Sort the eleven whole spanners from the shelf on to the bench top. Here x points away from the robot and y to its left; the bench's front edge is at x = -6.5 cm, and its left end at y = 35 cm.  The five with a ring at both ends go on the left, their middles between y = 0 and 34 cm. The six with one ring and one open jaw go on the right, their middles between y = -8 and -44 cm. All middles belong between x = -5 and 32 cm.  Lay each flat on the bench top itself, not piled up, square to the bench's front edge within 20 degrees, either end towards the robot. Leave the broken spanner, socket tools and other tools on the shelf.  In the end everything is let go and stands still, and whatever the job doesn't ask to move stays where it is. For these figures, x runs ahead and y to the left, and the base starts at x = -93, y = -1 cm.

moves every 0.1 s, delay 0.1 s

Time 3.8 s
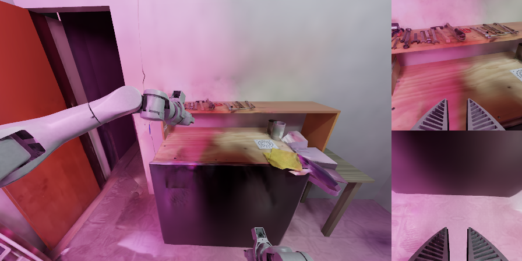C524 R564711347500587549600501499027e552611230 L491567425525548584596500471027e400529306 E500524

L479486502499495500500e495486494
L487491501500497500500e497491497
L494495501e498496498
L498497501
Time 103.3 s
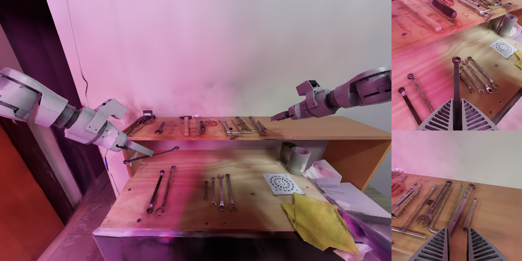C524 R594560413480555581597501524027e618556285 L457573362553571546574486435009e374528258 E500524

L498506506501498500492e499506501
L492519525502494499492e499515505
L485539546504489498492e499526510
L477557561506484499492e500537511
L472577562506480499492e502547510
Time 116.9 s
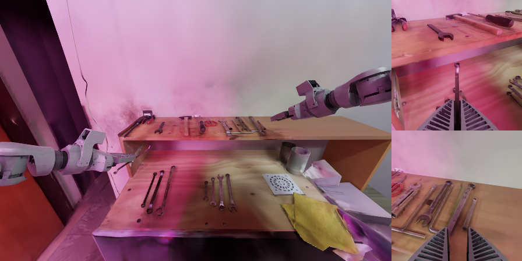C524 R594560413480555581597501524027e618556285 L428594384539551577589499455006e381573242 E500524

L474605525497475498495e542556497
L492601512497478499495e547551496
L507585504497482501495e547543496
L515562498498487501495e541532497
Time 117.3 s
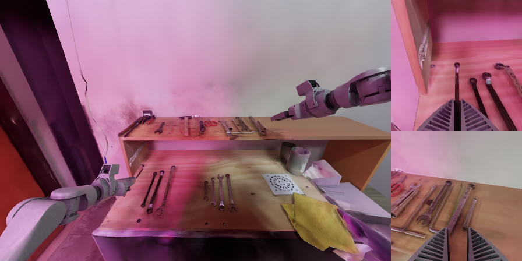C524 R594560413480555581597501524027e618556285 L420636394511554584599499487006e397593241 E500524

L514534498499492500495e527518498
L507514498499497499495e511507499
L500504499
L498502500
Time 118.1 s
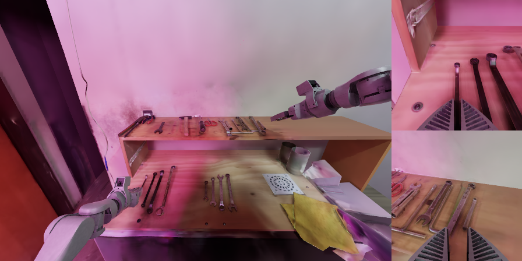C524 R594560413480555581597501524027e618556285 L424648393503555583600499497006e407600240 E500524

L500502500500500500521
L501501500500500500521
L501501500500500500515
hold
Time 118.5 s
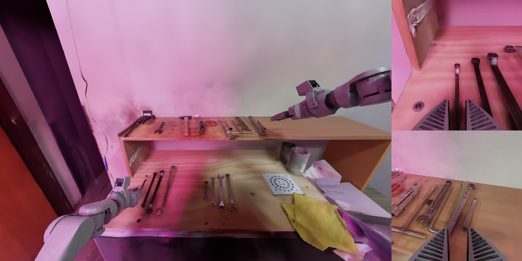C524 R594560413480555581597501524027e618556285 L423649394503555583600500497024e407600240 E500524

hold
hold
hold
L500494499500500500515
L500488498500500500515
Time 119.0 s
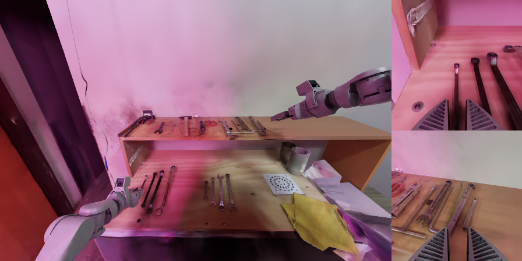C524 R594560413480555581597501524027e618556285 L424649394503555583600499497025e407601240 E500524

L500484497500500500508
L501484497
L500483498
L500483498
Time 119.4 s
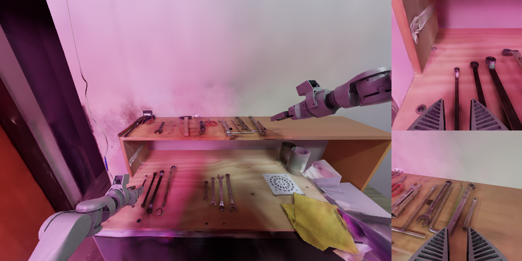C524 R594560413480555581597501524027e618556285 L423645392503556583600500497039e406600239 E500524

L501483498
L501488499
L501490496501500500521
L501489491501500500521
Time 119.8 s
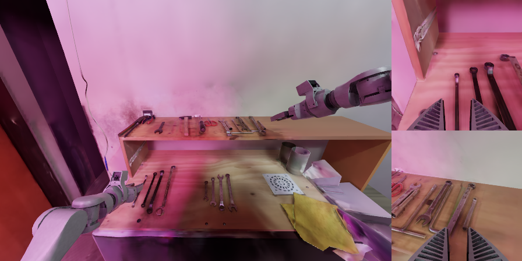C524 R594560413480555581597501524027e618556285 L423639391503555583600500497044e406600239 E500524

L501490488500500500511
L501491487
L501491487
L501491488
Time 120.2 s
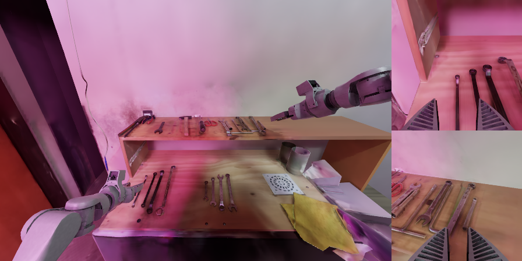C524 R594560413480555581597501524027e618556285 L423635387502555584600500497059e406600236 E500524

L501495493e495496495
L501498497e494496498
hold
hold
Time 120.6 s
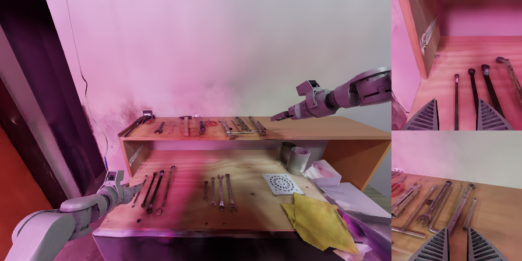C524 R594560413480555581597501524027e618556285 L423633385502555584600500497059e405599234 E500524

hold
hold
R500500504501501501500e498502501
R501502514501504502500e494504507
R500504526501506502500e488506515
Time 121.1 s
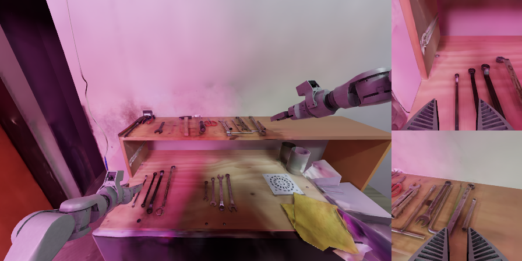C524 R595560414480554582597501523027e618556286 L423633385503555583600500497059e405599234 E500524

R497504536502508503500e481506522
R495503543502511503500e476506527
R490506545501511503500e472503530
R485502543501511502500e469500530
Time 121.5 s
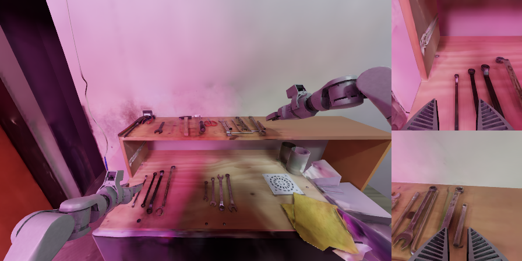C524 R596565429491553584600503508027e610559295 L423633385503555584600500497059e405599234 E500524

R484501538501512500500e468497529
R481500531500510499500e469495526
R482498524500508499500e472493522
R485496517500507499500e478493517
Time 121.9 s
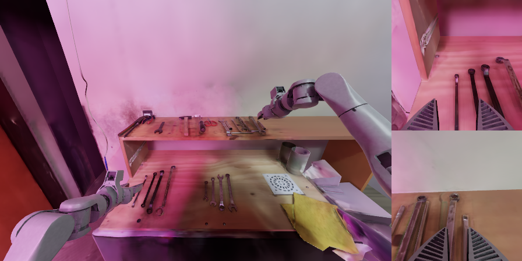C524 R591568443506554584600501492027e598558306 L423633385503555584600500497059e405599234 E500524

R489497510500504499500e486495510
R494496505e494497505
R499497502
R501499500
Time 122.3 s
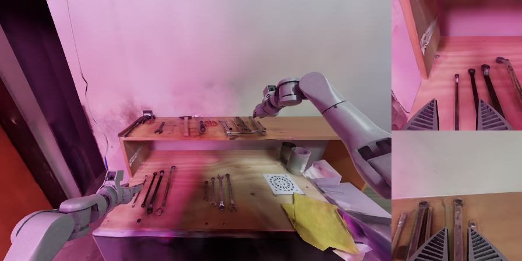C524 R588567447511554583599500487027e593557309 L423633385503555584600500497059e405599234 E500524

R500499500
hold
hold
R500511503e500504498
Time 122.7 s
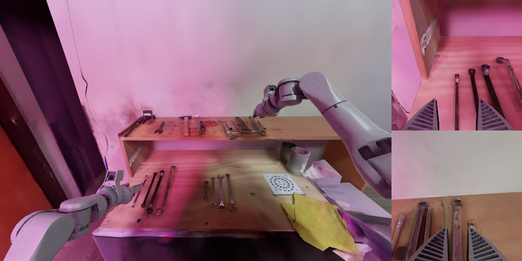C524 R588567447511554583599500487027e593557310 L423633385503555584600500497059e405599234 E500524

R500532508e502512494
R500539508e503514492
R504523503e502507496
R504506501
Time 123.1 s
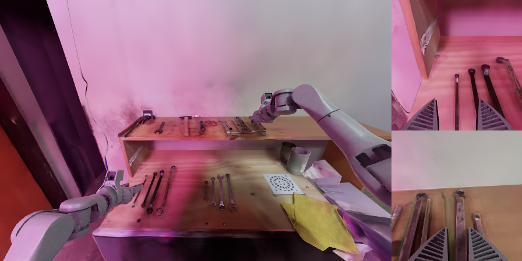C524 R587577449511554584599500487027e594561308 L423633385503555584600500497059e405599234 E500524

R502502500
hold
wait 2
R502500500500500500493
R503500500500500500493
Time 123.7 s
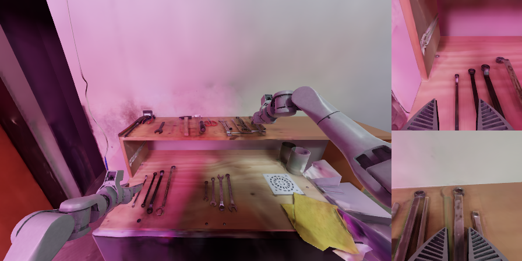C524 R588578449511554583599500487026e594561307 L423633385503555584600500497059e405599234 E500524

R503500500500500500476
R502500500500500500480
R501500500500500500489
R501500500500500500489
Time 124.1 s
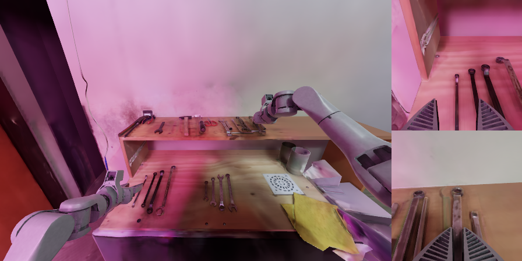C524 R588578449511554583599500487013e594561307 L423633385503555584600500497059e405599234 E500524

R501500500500500500489
R500494499
R500488498
R499483498
R498482498
R498482498
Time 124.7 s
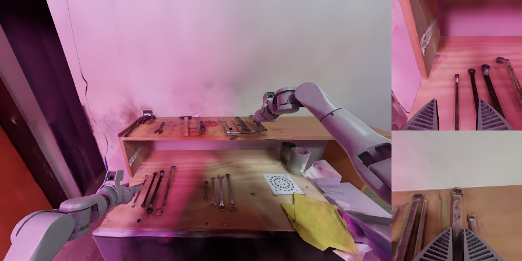C524 R589574448511554583599500487013e594559308 L423633385503555584600500497059e405599234 E500524

R497482498
R497482498
R497482498
R498487499
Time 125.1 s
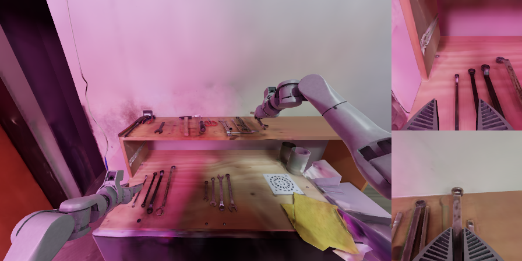C524 R589569447511554583599500487013e594557309 L423633385503555584600500497059e405599234 E500524

R498493500
R498498500
R498498500
R498498500e503496500
R498498500
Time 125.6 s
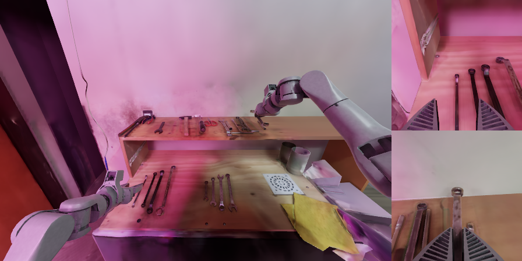C524 R589567447511554583599500487013e594556310 L423633385503555584600500497059e405599234 E500524

R502498500
hold
hold
hold
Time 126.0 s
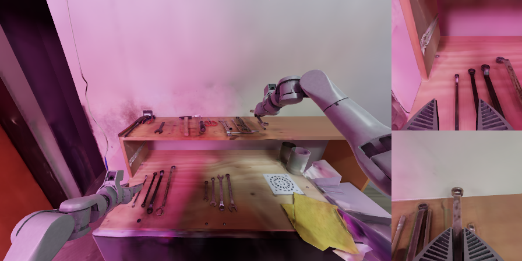C524 R588566447511554583599500487013e594555310 L423633385503555584600500497059e405599234 E500524

hold
hold
hold
hold
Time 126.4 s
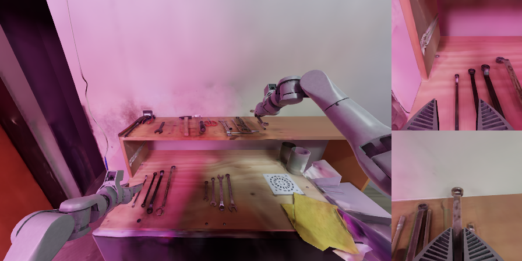C524 R588566447511554583599500487013e595555309 L423633385503555584600500497059e405599234 E500524

R493500499500498501490e501501499
R474500494501492503490e505505495
R448502485502484505490e511512488
R428505471502477506490e516517482
R413507453502472507490e520520477
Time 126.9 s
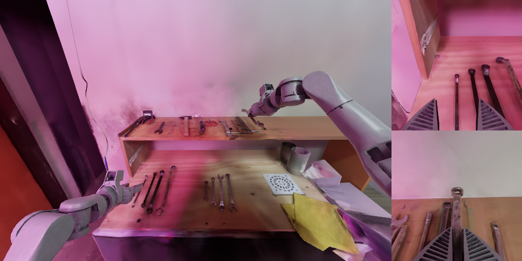C524 R573565443494552585600506504013e598558306 L423633385503555584600500497059e405599234 E500524

R404510433501468507490e522520472
R402515414499466506490e523518470
R408518400497466504490e521515470
R419520394496468503490e519512472
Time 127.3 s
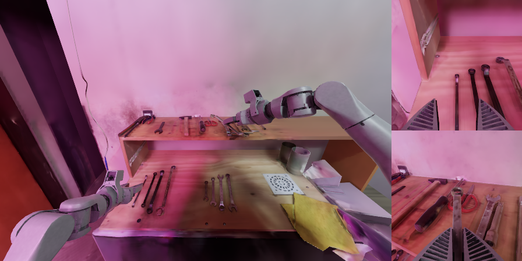C524 R531566415451547573586515549013e606565296 L423633385503555584600500497059e405599234 E500524

R435521399496473502490e517509474
R454519416496479500490e513506480
R475513447497487500490e507503488
R492506479498495500490e503501494
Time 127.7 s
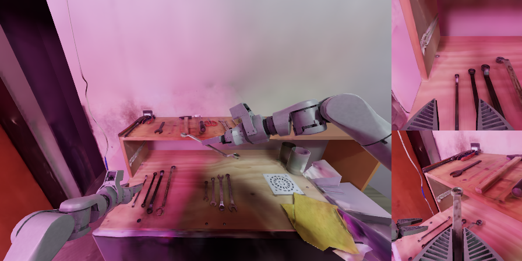C524 R506572378427548549563520575013e611568287 L423633385503555584600500497059e405599234 E500524

R499503495
hold
hold
hold
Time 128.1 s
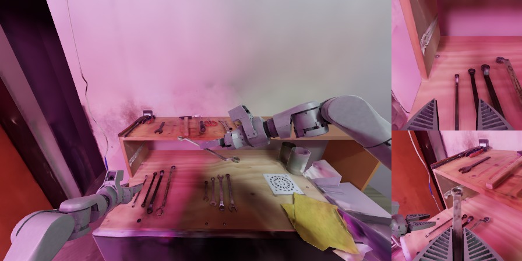C524 R505573375426549546561521576013e612569286 L423633385503555584600500497059e405599234 E500524

hold
R499510502500501498490e497505500
R495534509501503495490e487517503
R486560515502504490490e474531505
R476575512502505487490e461541505
R468570509505506487490e452545502
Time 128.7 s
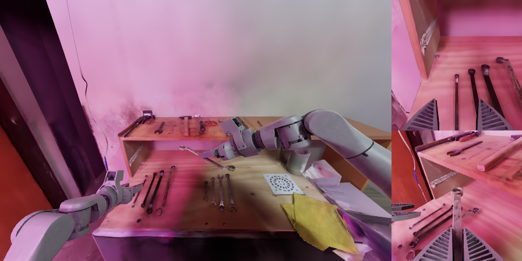C524 R503591381436556552568511572013e605576287 L423633385503555584600500497059e405599234 E500524

R462558505508505488490e448544497
R461540500509504490490e449538493
R466521497508504494490e457528492
R475509496505502497490e472517494
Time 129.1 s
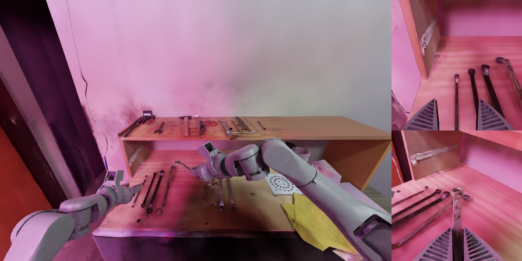C524 R491613385452560564575490566013e587591287 L423633385503555584600500497059e405599234 E500524

R488502497e488507497
R497499499
hold
hold
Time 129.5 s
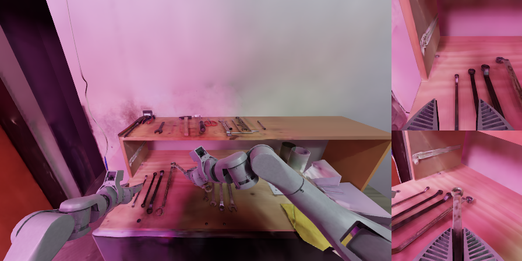C524 R487615384453559566575487565013e580595285 L423633385503555584600500497059e405599234 E500524

hold
R498503507500503502490e494504497
R493513522500510505490e480512491
R488529535499519509490e461521482
R483546534498525511490e446525472
R481558523497527509490e437523464
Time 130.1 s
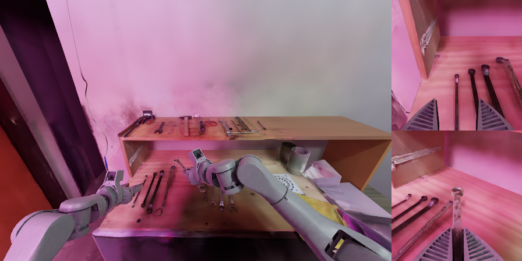C524 R486620393461556573585491553013e573599282 L423633385503555584600500497059e405599234 E500524

R480561505497526507490e434517460
R478553489498522505490e440509460
R479539481499517503490e452503466
R485522484499510502490e469500478
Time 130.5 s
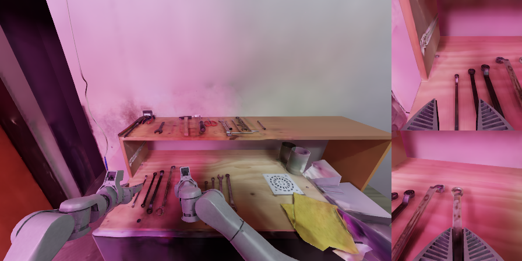C524 R480644398488554583599499515013e547606268 L423633385503555584600500497059e405599234 E500524

R491509491499504501490e487499490
R497502497
hold
hold
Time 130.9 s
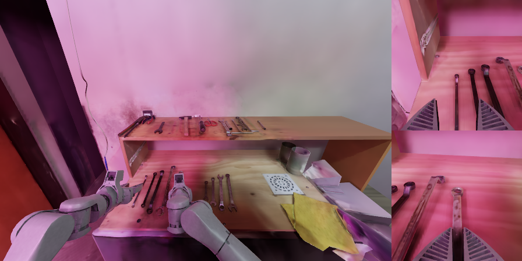C524 R478648395493555583600500509013e540606263 L423633385503555584600500497059e405599234 E500524

hold
R499500500
R499501500
R500501501501499500515
R500500501501499500515e495500494
R501500501500500500513e494500494
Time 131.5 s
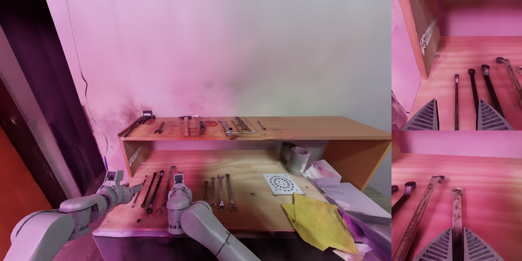C524 R478647396493554584600500509018e540606263 L423633385503555584600500497059e405599234 E500524

R498503497
R499503498
hold
hold
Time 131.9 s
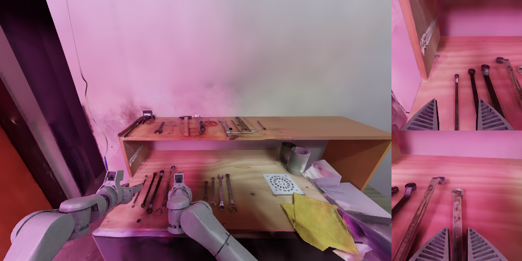C524 R477647396492554584600500509025e539606262 L423633385503555584600500497059e405599234 E500524

R501495498500500500505
R501489497500500500505
R501485497
R501486497e485498488
R500486497e481497485
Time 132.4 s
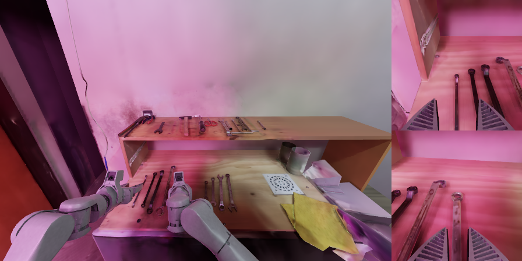C524 R478643395493554584600499509028e538606261 L423633385503555584600500497059e405599234 E500524

R495489492
R497493495
R501498499
hold
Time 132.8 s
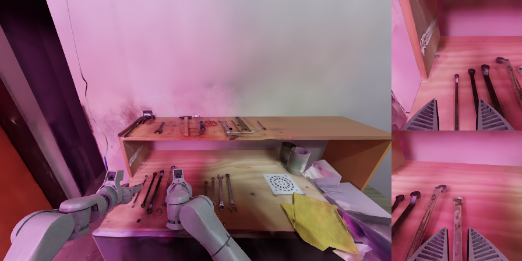C524 R477639393492554584600500510028e534605258 L423633385503555584600500497059e405599234 E500524

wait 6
R499496502e501500503
R494485507503498501500e506500509
R486469514507495502500e513501517
R481454518509492502500e521500526
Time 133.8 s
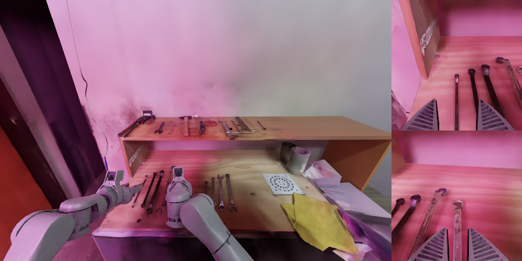C524 R476636395491552585599501511028e536605261 L423633385503555584600500497059e405599234 E500524

R479442520511490502500e527497536
R479435520513489502500e534494542
R481433517513488501500e539488548
R486434513513488499500e544481552
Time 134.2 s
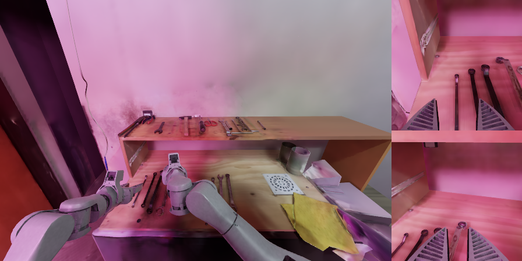C524 R466614401475539589597502526028e547603274 L423633385503555584600500497059e405599234 E500524

R492438509512488497500e548472554
R501445507509489496500e552463553
R512452506507491495500e554454550
R523459507505493493500e556447544
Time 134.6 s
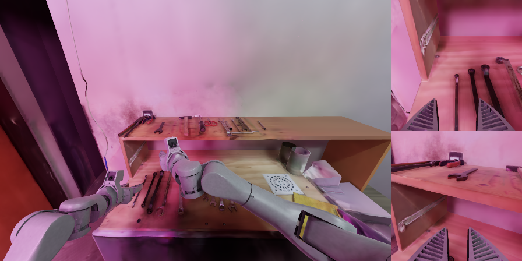C524 R461593401460530587590495543028e566592293 L423633385503555584600500497059e405599234 E500524

R536465509503496493500e555441535
R547468510501499493500e555437526
R557471511499503494500e553436516
R563471511498506495500e550437506
